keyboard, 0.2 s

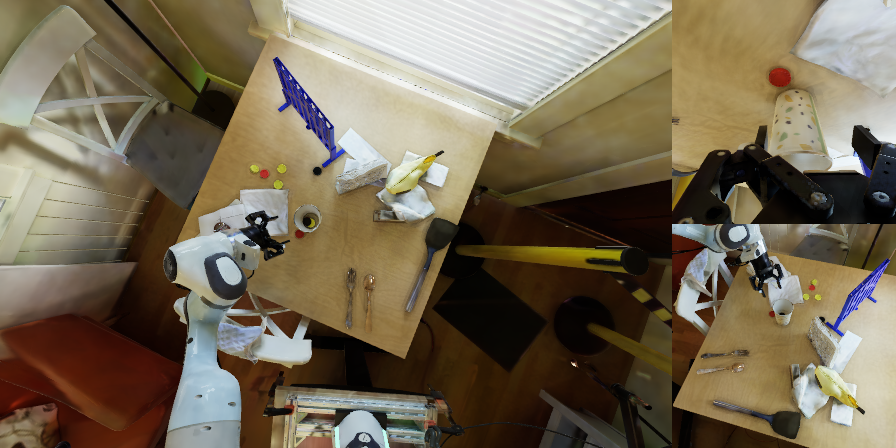R -172 849 36, 52 82 25, -44 0 90, 80. Camera 962, 0 100 6, 100 0 0

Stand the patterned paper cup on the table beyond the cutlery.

> d7 f8 w3
